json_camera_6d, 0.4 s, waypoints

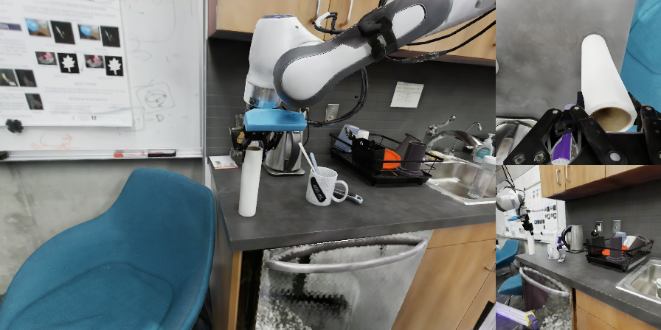R 12 -19 666, -13 79 60, -97 3 -24, 52. Camera 408, 7 -92 -38
{"arm": {"position": [0.012, -0.019, 0.666], "rotation": [0.205, 0.611, -0.765, -0.971, 0.027, -0.238], "gripper": 0.052}}

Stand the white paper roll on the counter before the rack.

{"arm": {"position": [0.023, -0.055, 0.651], "rotation": [0.205, 0.612, -0.764, -0.971, 0.027, -0.239], "gripper": 0.012}}
